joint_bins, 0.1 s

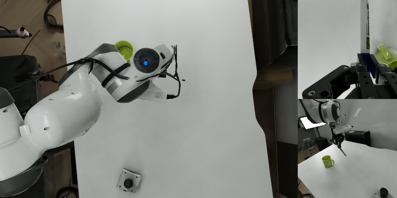R joints -4 42 22 -113 -25 151 -42, 570 197 203, 0 4 -100, -97 24 1, 15. Camera 572 21 1421, -1 7 -100, 100 -10 -1

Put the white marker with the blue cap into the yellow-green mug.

129 128 131 126 129 132 130 0
